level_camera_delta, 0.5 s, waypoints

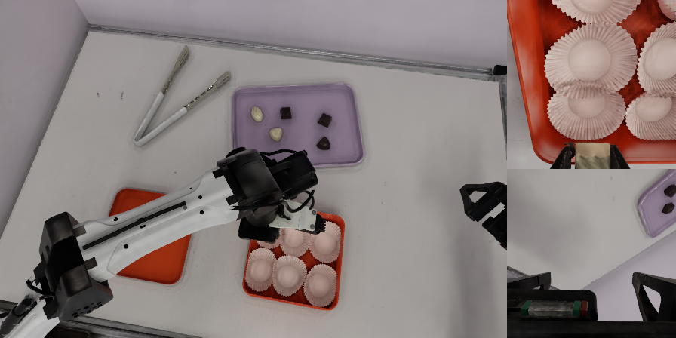R 390 583 158, -3 75 66, -78 -43 45, 90. L 15 678 149, 11 99 -3, -18 -1 -98, 25. Camera 758, -1 93 37, 100 1 0

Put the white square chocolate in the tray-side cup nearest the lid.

R500500500 L513552503502499497490
